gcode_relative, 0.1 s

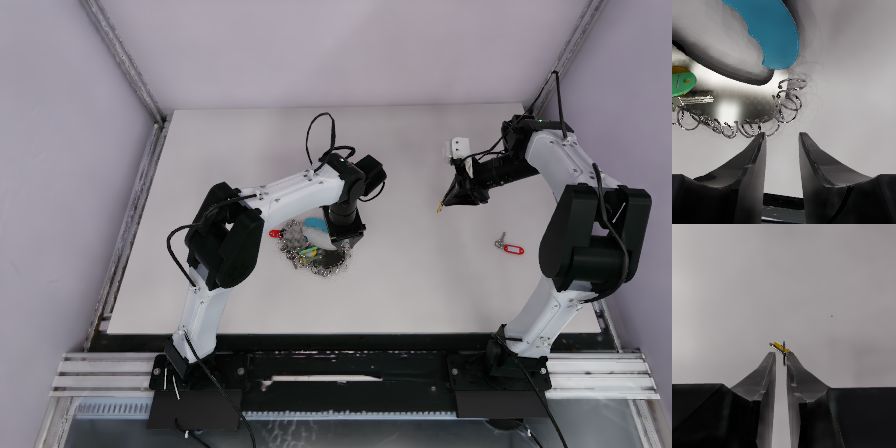R 351 -231 142, 7 79 -61, 100 -9 0, 3. L 282 4 61, 11 6 -99, 27 -96 -3, 20. Camera -115 -1 853, 49 3 -87, 0 -100 -3

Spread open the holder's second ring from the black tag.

T1 G91 G1 X0.0 Y0.0 Z0.0 A0.0 B0.0 C0.0 S0.0
T2 G91 G1 X0.2 Y0.7 Z-2.5 A-0.5 B1.3 C2.0 S13.9
